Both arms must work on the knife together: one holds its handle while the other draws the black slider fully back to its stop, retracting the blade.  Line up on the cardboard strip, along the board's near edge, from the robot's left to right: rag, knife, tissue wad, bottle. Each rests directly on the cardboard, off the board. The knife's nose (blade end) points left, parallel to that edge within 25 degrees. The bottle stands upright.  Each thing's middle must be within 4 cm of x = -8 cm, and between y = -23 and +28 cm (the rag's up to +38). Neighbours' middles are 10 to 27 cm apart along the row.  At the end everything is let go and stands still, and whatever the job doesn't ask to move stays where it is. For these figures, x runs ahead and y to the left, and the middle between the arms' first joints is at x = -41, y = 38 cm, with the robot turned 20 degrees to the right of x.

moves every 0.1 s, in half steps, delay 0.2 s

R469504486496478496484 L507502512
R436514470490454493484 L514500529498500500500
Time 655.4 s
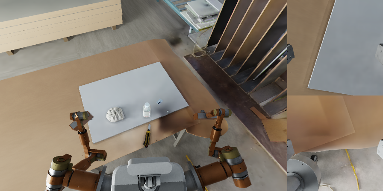C557 R611798391498596529600501504084e623797324 L385797379498597526573484567084e404797320

R408518459487434489494 L524502541494502500500
R392518454487424487500 L527504552494502500500e484484529
R387518450485420485500 L531504558494502500500e480484531
R387520450485418485500 L529504558494502502500
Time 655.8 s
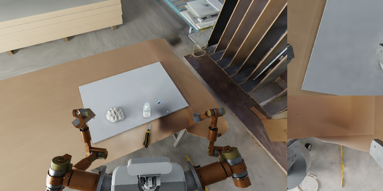C557 R594800383495598521588495547069e622797326 L390798386499598522574486566084e405795323

R386518452485418485500e472488541 L533504560494500500500
R389518450485418485500e463484546 L535504560494500500500
R389518450485418485500 L535504560494502500500e490474542
R387518450485418485500 L535504560492502500500e482472543
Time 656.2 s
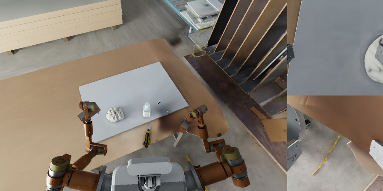C557 R570804373498600507543494590068e614795334 L396800398499599516574490566084e405791330

R386516452497418484500 L531504560492502500500
R386516452507420484500 L533502562494502500500
R386518452511420485500 L533502560494502500500
R386518452511418485500 L533502560494502500500
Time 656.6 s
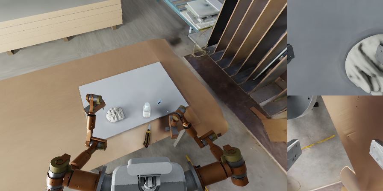C557 R547807362507600506482496598068e601791342 L404802409499600510576494565084e405785339

R386516452511418483500 L535502562494502500500e494458546
R386516452513418483500 L535502560494500500500e489454547
R386516452513418485500 L527502558494500502500
R386516452511420485500 L527502556494502500500
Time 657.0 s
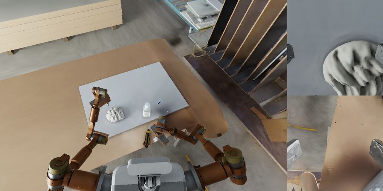C557 R523811353511597521427494568068e585785347 L412804421500600504577497563084e407777347

R402514459509432486500 L524500545496500500500
R420510466509444488500 L520498537496500500500
R459506482504472494500 L509496523
R488502493e489504489 L499494510e490492507
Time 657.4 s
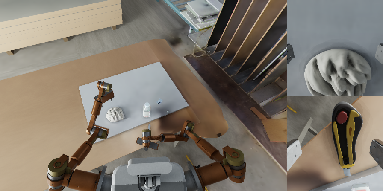C557 R503813344506594533402499522068e571779350 L418806430500600499578501562084e408769354

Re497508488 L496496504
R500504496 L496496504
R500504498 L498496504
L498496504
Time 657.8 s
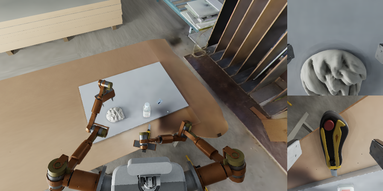C557 R501813344505594534402499519068e568778349 L418805431500600499579500562084e407767356

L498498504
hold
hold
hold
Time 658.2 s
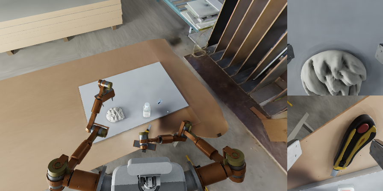C557 R501814344506594534402499519068e567778349 L418805431500600499578500562084e407767356

hold
R477510511502520500500 L498522504
R453518521502538498500 L498546508
R453528523500538498500 L498554506
R461534524500532500500e464506464 L498552502
R483536517500518500500e490516471 L500542500
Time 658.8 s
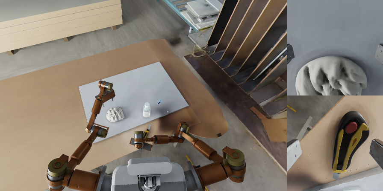C557 R494818347513594532408500539068e562778345 L418812433501600500578500563084e407768355

R500536508 L500534500
R506526508 L500524500e484508495
R504518506 L500514500e482504497
R502508502 L496508500
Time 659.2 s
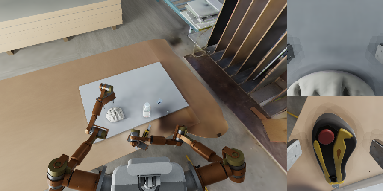C557 R492824350516594531412499547068e560779341 L418819433501600500578500562084e406770353

hold
hold
hold
R500500500500498500460
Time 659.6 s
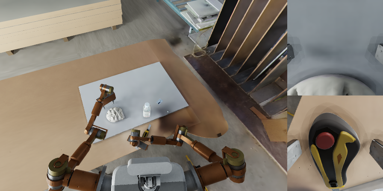C557 R492825351516594531412500547068e561780341 L417820433500600500578500562084e404771353

R500500500500500500460
R500500500500500500460
R500500500500500500460
R500500500500500500460
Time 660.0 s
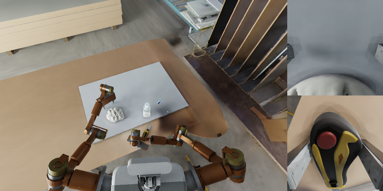C557 R492825351516594531411500547043e561780341 L417820433500600500578500562084e404771353

R500500500500500500460
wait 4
R506472504500510500490 L519500477
R510444507500522500490 L539500454
R523450515500554500490 L549502439
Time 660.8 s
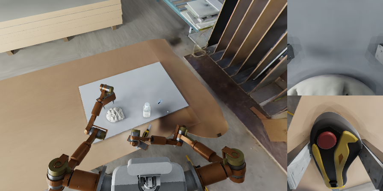C557 R494824351518594530413501550043e560779341 L418820432500600500578500563084e406772351

R535464522500582502490 L550502437
R541478524500590500490 L550504437
R545486526498590500490 L549504439e504532460
R545492526498588500490 L551502437e498530464
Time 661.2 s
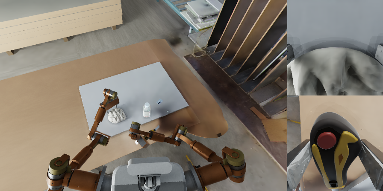C557 R500815356529594518450499586043e557778341 L429820419500600500578500563084e410780344

R545496526500588500490 L548502436
R543498524500590500490 L548502436
R541500524498590500490 L551502439
R541500524498590500490 L551502439e500522468
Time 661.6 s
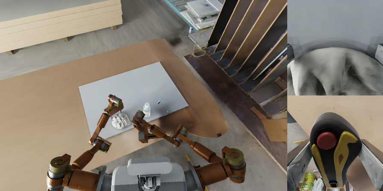C557 R509813361533594496515499599043e558779339 L439820406500600500578500563084e412785336

R541500524500590500490e529508512 L551502437e492518472
R541502524500588500490e537512512 L546502436
R543502526498588500490 L548502436
R543502526498590502490 L551502437e506514470
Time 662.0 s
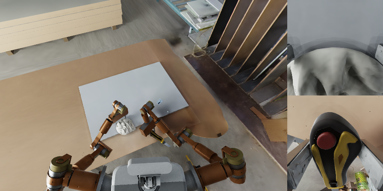C557 R517814366523594475574499567043e562781339 L450820393500600500578500563084e414789329

R543504528500590502490 L551502439e497512478
R543506528500590500490 L547502438
R543508528500590500490e541524486 L547502438
R543508528500588500490e543526484 L543502444e503508482
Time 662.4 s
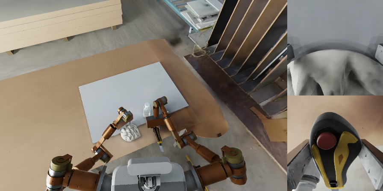C557 R526814372501594467600500504043e568785336 L460820380500600500578500563084e416792324

R545508528500588500490 L539500452e490504493
R543508528500590502490 L522488471
R543510528500590502490 L513476483
R535514524498580500490e522524463 L512440495502502500500
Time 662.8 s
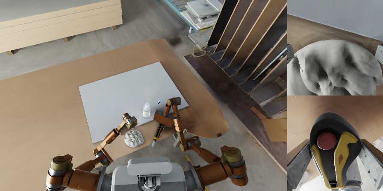C557 R535815379480594473580500441043e574790331 L468819370500600499578500562084e419792322

R529520520498570500490e526524465 L516408503504504500500e507462564
R525536515500552500490 L536430506518534495500e477468563
R519550511500538500490 L550466507532562492500
R510540505500520500490e529518478 L564490497534568492500
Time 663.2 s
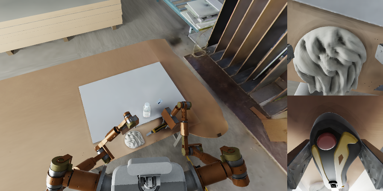C557 R542820384469594487539500408043e577795324 L472805370502600506584495554084e419789328

R504524500e540514494 L572496496534566492500e452484533
R504510500 L572498498534566492500e446478541
L570498502534568494500
L570504504534568492500
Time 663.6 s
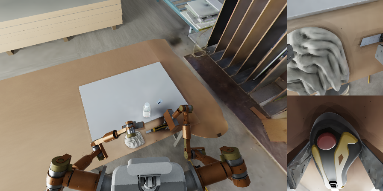C557 R543825385468594490531501405043e582797320 L488804369517595526598481502084e410786334

Re532506508 L568510506534568492500
Re538506510 L561522511534566492500
R504502502 L559528513532566492500
L555536519532566492500
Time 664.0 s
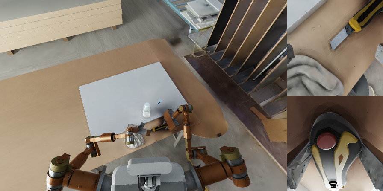C557 R543825385468594490531501405043e584798321 L503805370540584535584482448084e399783339

L555542523534566492500
Re534504510 L545542520530558494500
Re538504510 L539536518526552493500
L519518513514528497500
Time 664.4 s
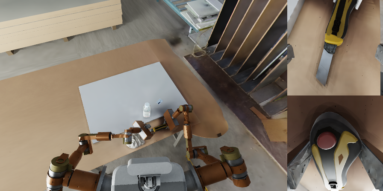C557 R543825385468594490531501405043e586798321 L515814373561573530548495413084e389779342

L502504506502506500500
hold
Le502508492
Le502508492
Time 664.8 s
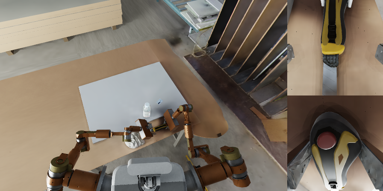C557 R543825385468594490531501405042e589798323 L517816375565571526537500407084e387777345

hold
hold
hold
hold
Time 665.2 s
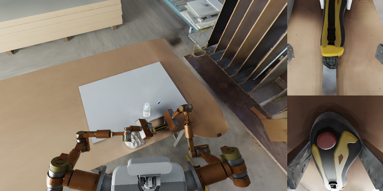C557 R543825385468594490531501405042e590798323 L518816375566571526537501407084e387777344

L504502502500500500460
L508504504500500500460
L510506507500500500460
L510506507500500498460
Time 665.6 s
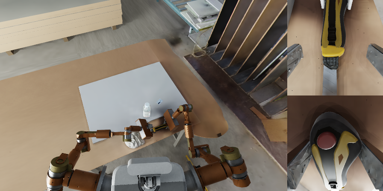C557 R543825385468594490531501405042e590798323 L518816376566571526537500407049e387777344

L510506509500500498466
L510506509500500500484
L510508507
L508508504
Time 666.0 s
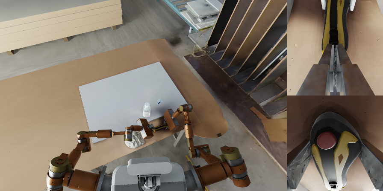C557 R543825385468594490531501405042e590798323 L520818377566570526537500407000e389777344

L504510502
L502510502
L500506500
hold
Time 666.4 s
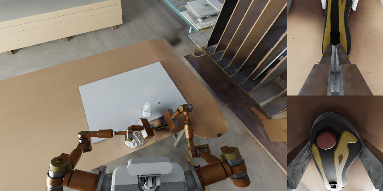C557 R543825385468594490531501405042e590798323 L521819378566570526537500407000e390777344

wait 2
L506502502
L508502502500502500500
L512502505
L514502507
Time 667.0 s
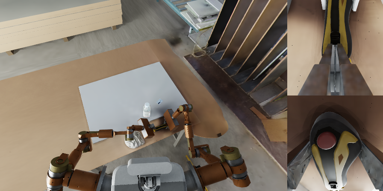C557 R543825385468594490531501405042e590798323 L522819378567570526536500407000e391777345

L522502507
L526500509
L518500507
L518502505
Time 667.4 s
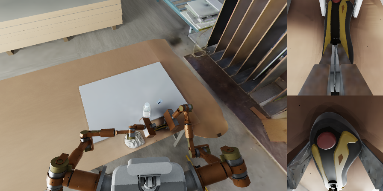C557 R543825385468594490531501405042e590798323 L527820380567570526536500407000e395776346

L524500507
L518500505
L518500505
L522502509
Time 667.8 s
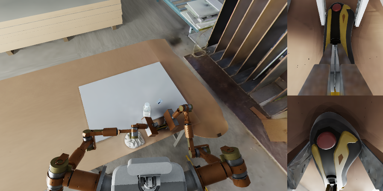C557 R543825385468594490531501405042e590798323 L530820382567570526536500407000e399775347

L518502507
L516500505
L518500507
L520502507
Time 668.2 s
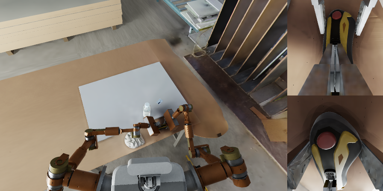C557 R543825385468594490531501405042e590798323 L534820383567570526536500407000e403774348

L518502505
L516502505
L508502502
L510512505e512488509
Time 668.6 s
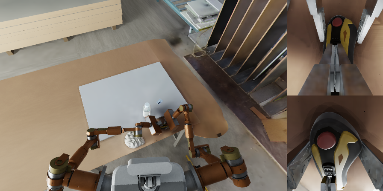C557 R543825385468594490531501405043e590798323 L537819384567570526536501407000e406773348

L506504502e505486512
L482506503e487486515
L462470490
L472478492
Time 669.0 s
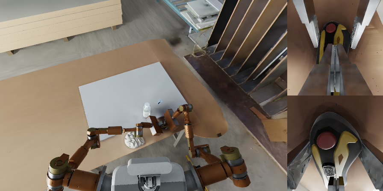C557 R543825385468594491531501405042e590798323 L537819384567570526535501407000e405773349

L492494500
L500502500
L500504500
L500500500
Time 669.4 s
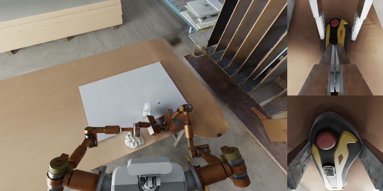C557 R543825385468594490531501405042e590798323 L534816383567570526536501407000e402772350

L500500500
hold
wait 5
R500500500500500500524 L485474489500500500540
R500500500500500500524 L469446480500500500540
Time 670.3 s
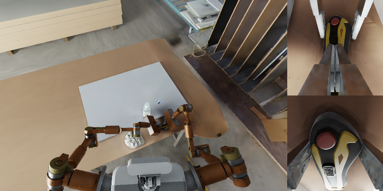C557 R543825385468594490531501405042e590798323 L533816383566570526536500407000e400771350

R500500500500500500517 L435444476496490506540
Re518502505 L409454475491480512540
R502462502e517494525 L397462476491478514533
R508426506 L395466476491478514511
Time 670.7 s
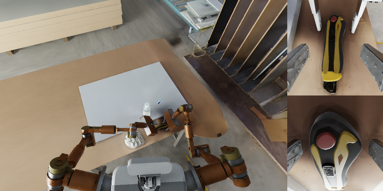C557 R543825385468594490531501405066e590797325 L521806377561574528543499410073e394771351

R487400519515472489500 L395468476491478514500e463512484
R471390526527446475500 L395468476491480514500e469516482
R460384532534438472500 L395470472489480513500
R460386532534438470500 L395468474491478514500
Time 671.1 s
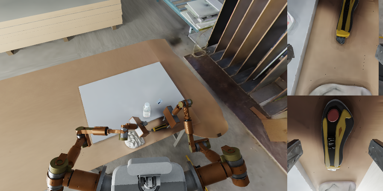C557 R541807387478597493550505413066e589791337 L499799372549582532557498418084e385771350

R458386534532438470500 L395466476491478514500
R456388536532438470500 L395466476491480514500e483510487
R446402537534438472500 L411472479493482512500e493518482
R436414539534436472500 L429478480493484510500
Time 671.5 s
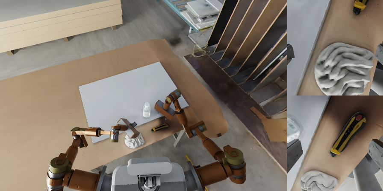C557 R532784394499599512585507448066e582774357 L476792368535588533570499428084e380773347

R417432546531436484500 L463488488496492506500
R401448553528436494500e461454520 L494500492
R407468547522446497500e464478502
R416484538518456499500
